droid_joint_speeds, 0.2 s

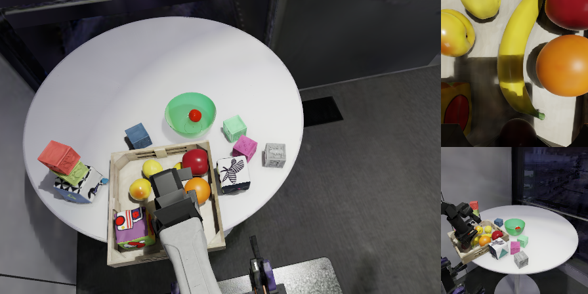R joints 8 96 67 -42 -1 9, 327 58 44, 33 7 -94, 1 -100 -7, 44. Camera 150 1 766, 47 -12 -88, -25 -97 0

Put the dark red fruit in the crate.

[0.00, -0.01, -0.01, 0.01, 0.00, 0.00, 0.49]
